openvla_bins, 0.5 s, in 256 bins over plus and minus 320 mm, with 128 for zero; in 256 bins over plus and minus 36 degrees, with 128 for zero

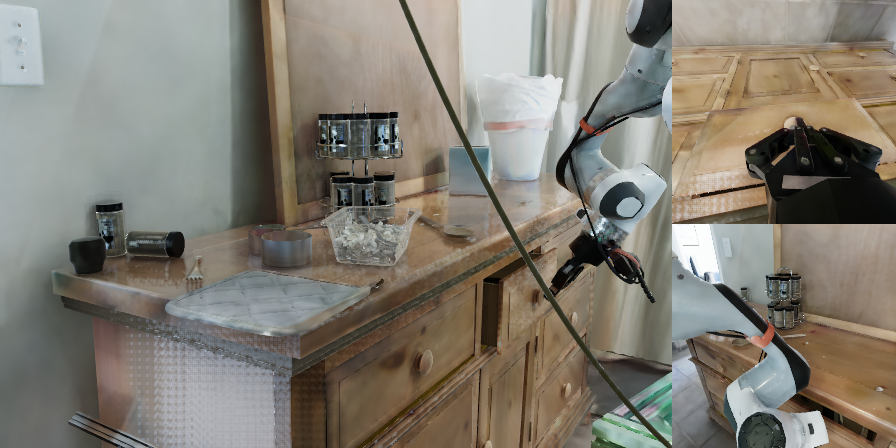R 490 162 1472, -50 79 36, -55 3 -83, 0. Camera 547, 0 -98 -19

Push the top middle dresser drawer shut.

118 127 135 131 128 134 0
